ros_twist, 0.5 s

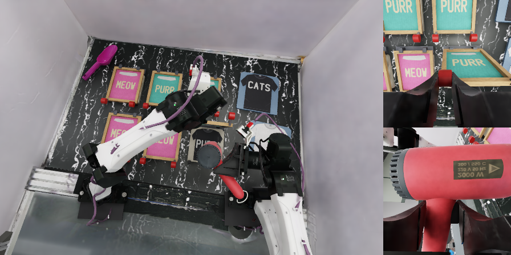R 104 -131 227, 8 99 -12, 25 -14 -96, 54. L 294 -51 227, 61 -5 -79, -8 -100 0, 20. Camera 38 -43 856, 30 0 -95, 4 -100 1

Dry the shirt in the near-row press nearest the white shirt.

right_twist: {linear: {x: 0.014, y: -0.010, z: 0.002}, angular: {x: -0.01, y: 0.05, z: -0.10}}
right_gripper: {position: 0.035}
left_twist: {linear: {x: -0.001, y: 0.000, z: 0.000}, angular: {x: 0.00, y: 0.00, z: 0.00}}
left_gripper: {position: 0.017}
